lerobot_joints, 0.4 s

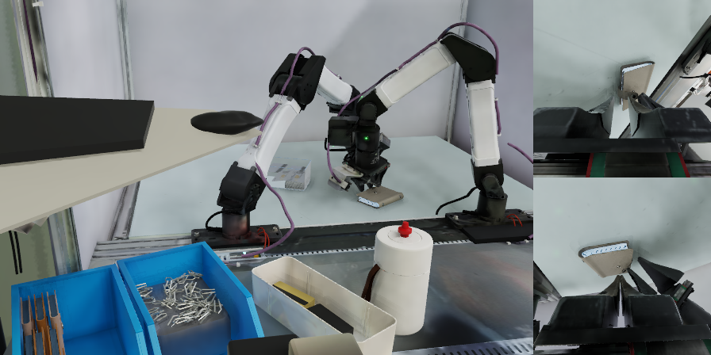R joints 66 102 63 -52 19 -53, 188 -86 48, 29 -15 -95, 85 50 18, 0. L joints -48 133 105 -56 32 4, 227 -74 31, -33 -42 -84, -71 -48 52, 25. Camera -1033 393 534, 93 -14 -35, -15 -99 0
{"right_j1.pos": 66.1, "right_j2.pos": 102.1, "right_j3.pos": 62.6, "right_j4.pos": -51.8, "right_j5.pos": 18.7, "right_j6.pos": -52.7, "right_grip.pos": 0, "left_j1.pos": -47.8, "left_j2.pos": 133.5, "left_j3.pos": 104.9, "left_j4.pos": -55.7, "left_j5.pos": 31.7, "left_j6.pos": 3.8, "left_grip.pos": 30}

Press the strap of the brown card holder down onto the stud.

{"right_j1.pos": 66.3, "right_j2.pos": 103.5, "right_j3.pos": 61.0, "right_j4.pos": -50.7, "right_j5.pos": 16.0, "right_j6.pos": -52.2, "right_grip.pos": 0, "left_j1.pos": -48.6, "left_j2.pos": 134.9, "left_j3.pos": 103.7, "left_j4.pos": -54.3, "left_j5.pos": 30.8, "left_j6.pos": 3.7, "left_grip.pos": 29}
